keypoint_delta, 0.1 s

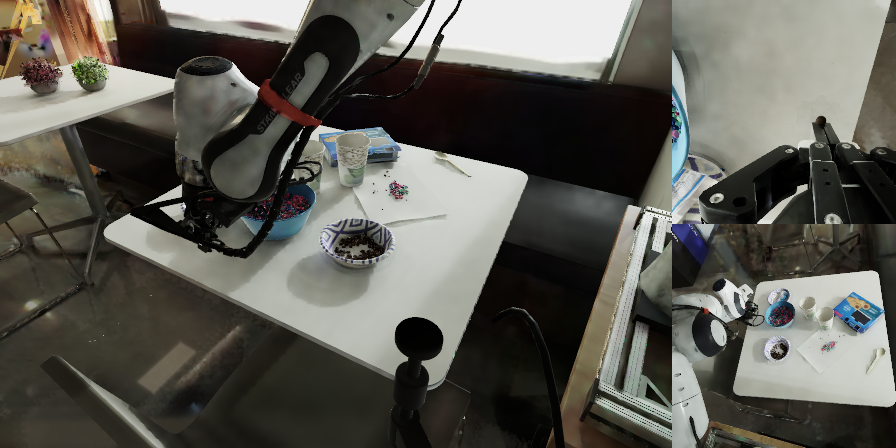R -246 475 614, -21 97 12, -50 0 -87, 4. Camera 525, 0 57 82, 100 0 0

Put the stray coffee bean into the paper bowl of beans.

R592468492509504488514504496
